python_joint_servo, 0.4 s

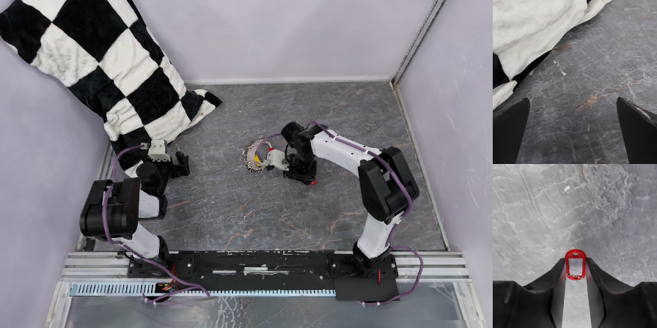R joints 31 104 71 -54 -4 -51, 275 -154 42, 1 9 -100, 99 -13 -1, 21. L joints 4 91 11 66 9 -2, 356 300 61, 97 -9 -23, -8 -99 8, 87. Camera -167 14 956, 48 3 -88, 1 -100 -3
right.servo_j([0.543, 1.819, 1.245, -0.948, -0.061, -0.883])
right.gripper.move(0.021)
left.servo_j([0.067, 1.582, 0.198, 1.151, 0.154, -0.040])
left.gripper.move(0.087)

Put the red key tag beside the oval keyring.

right.servo_j([0.721, 1.970, 1.455, -1.010, -0.050, -0.812])
right.gripper.move(0.015)
